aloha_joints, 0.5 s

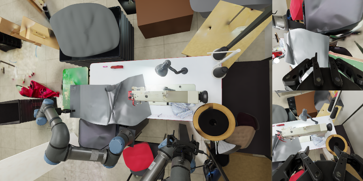R joints 60 -144 114 -85 -76 -27, 266 -191 415, 47 -1 -88, -2 -100 0, 87. L joints 161 -45 67 -77 -106 -113, 146 846 43, 9 -61 -78, -11 78 -62, 34. Camera 484 -134 1175, -3 29 -96, 14 -95 -29
[2.806, -0.777, 1.168, -1.347, -1.854, -1.969, 0.38, 1.042, -2.513, 1.994, -1.487, -1.326, -0.474, 1.00]

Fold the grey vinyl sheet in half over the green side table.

[2.769, -0.831, 1.235, -1.436, -1.847, -2.020, 0.27, 1.042, -2.513, 1.994, -1.487, -1.326, -0.474, 1.00]
